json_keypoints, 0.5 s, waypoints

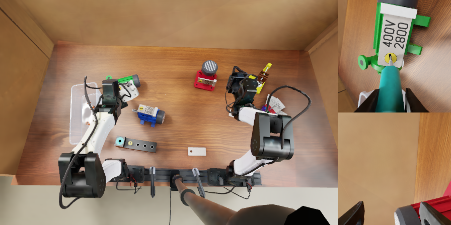R 477 -263 166, 97 4 -25, -25 5 -97, 53. L 355 290 148, 67 20 -71, -61 -40 -69, 22. Camera -37 23 930, 36 2 -93, 4 -100 -1
{"right": {"points": [360.5, -268.6, 195.5, 485.7, -265.1, 201.5, 467.7, -261.5, 130.7]}, "left": {"points": [273.7, 266.8, 233.6, 342.0, 282.1, 134.0, 367.3, 298.8, 162.6]}}

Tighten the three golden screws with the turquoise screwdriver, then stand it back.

{"right": {"points": [360.8, -267.9, 196.2, 486.1, -264.6, 202.6, 467.8, -260.6, 131.1]}, "left": {"points": [276.7, 268.0, 233.2, 350.5, 290.1, 140.6, 364.6, 292.5, 154.6]}}
